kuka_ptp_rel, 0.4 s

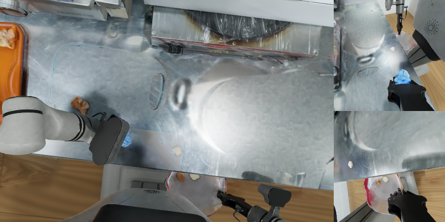R joints -51 107 -84 -113 -115 -90 157, 10 -232 -62, 9 49 -87, -15 -86 -49, 4. L joints -44 -66 130 121 89 69 -140, 187 107 73, -12 -35 -93, -94 34 -1, 37. Camera 278 15 808, -2 -4 -100, 12 -99 4

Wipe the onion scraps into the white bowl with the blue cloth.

R: GRIP(0.0)
L: PTP_REL {A1 12.58, A2 9.03, A3 -3.94, A4 2.00, A5 -3.33, A6 -3.75, A7 7.65}
L: GRIP(0.0)
